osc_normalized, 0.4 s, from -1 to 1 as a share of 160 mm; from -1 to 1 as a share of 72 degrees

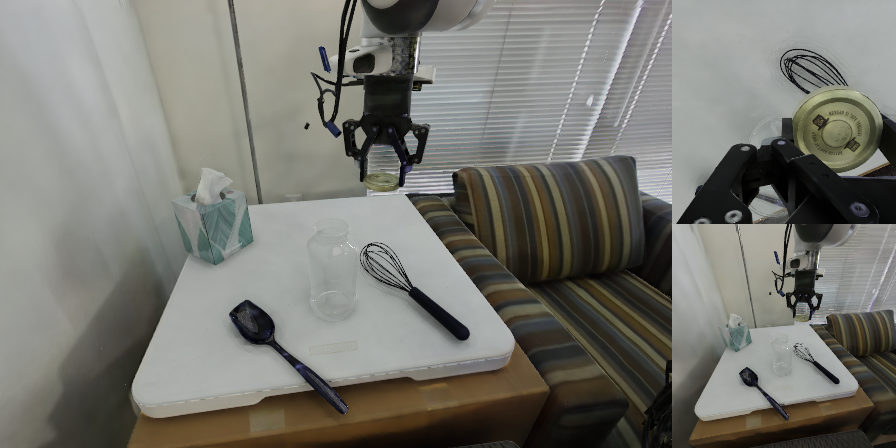R 666 64 215, 0 0 -100, -90 -45 0, 65. Camera 315 476 434, 66 -57 -50, -66 -75 -2

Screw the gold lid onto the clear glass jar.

[-0.023, 0.286, 0.004, -0.002, -0.002, -0.032, 0.43]
